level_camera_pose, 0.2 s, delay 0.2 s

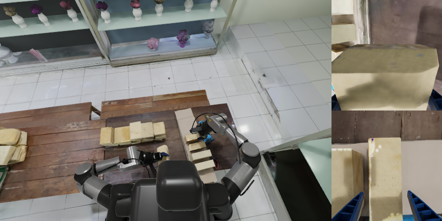R 239 1110 340, -31 95 -8, -23 0 97, 58. L -30 1103 166, 64 77 9, -74 64 -19, 90. Camera 1259, -1 89 45, 100 1 0
R560778335469595492477500597058 L493776291564577509426564481090

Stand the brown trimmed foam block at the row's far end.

R560778335469595492477500597057 L508757294581557512445581481049
